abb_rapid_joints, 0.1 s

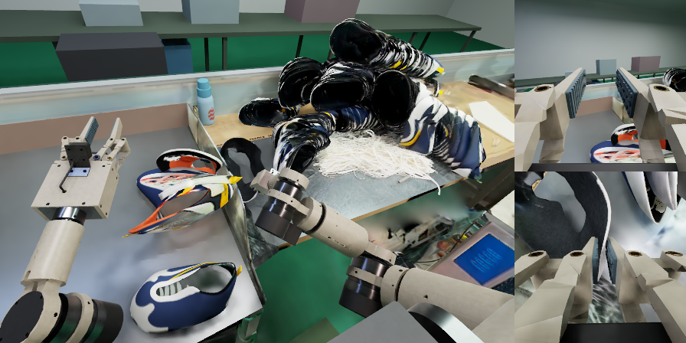R joints 150 -100 44 80 -5 -100 -88, 605 -301 67, 61 -15 -78, -63 -68 -37, 8. L joints -123 -109 161 -91 69 59 -64, 625 40 353, 94 -31 14, -31 -95 -4, 33. Base. Head -26 45. Camera 164 -25 631, 63 -37 -69, -43 -90 9
T_ROB_R: MoveAbsJ [149.9,-99.6,44.0,80.1,-5.0,-100.2,-87.7], vmax, fine, tool0;
T_ROB_R: g_MoveTo 8.3;
T_ROB_L: MoveAbsJ [-123.0,-108.8,160.7,-90.8,69.1,59.0,-63.9], vmax, fine, tool0;
T_ROB_L: g_MoveTo 33.4;
Set_base [0.0,0.0,0.0];
Set_head [-25.8,44.7];

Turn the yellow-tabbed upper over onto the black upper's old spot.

T_ROB_R: MoveAbsJ [150.1,-99.6,44.5,79.5,-4.4,-100.2,-88.0], vmax, fine, tool0;
T_ROB_R: g_MoveTo 0.0;
T_ROB_L: g_MoveTo 33.8;
Set_head [-25.7,44.6];
